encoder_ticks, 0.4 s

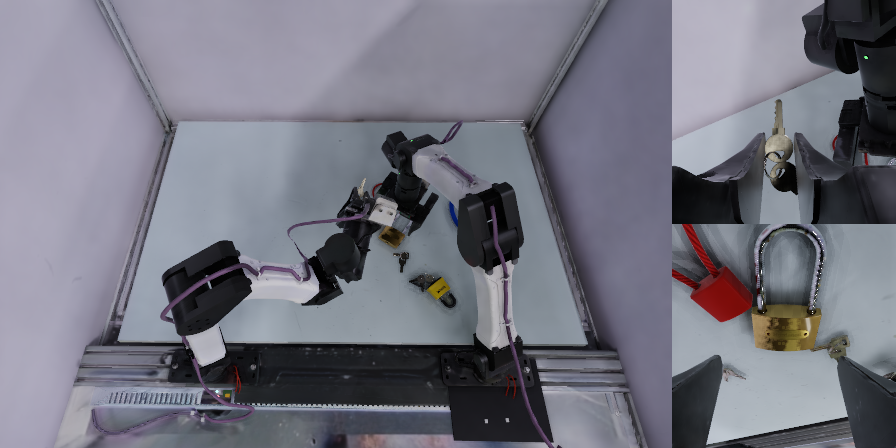R joints 25 125 103 -69 1 57, 356 -118 59, 2 -2 -100, -54 -84 1, 85. L joints -63 99 48 65 -50 32, 319 -19 239, 96 -21 16, -15 -93 -35, 19. Camera -186 26 966, 51 1 -86, 1 -100 0
2328,3467,3224,1263,2063,2693,85,1326,3179,2595,2788,1475,2410,19

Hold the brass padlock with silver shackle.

2327,3473,3192,1283,2050,2704,86,1326,3179,2596,2788,1475,2410,0
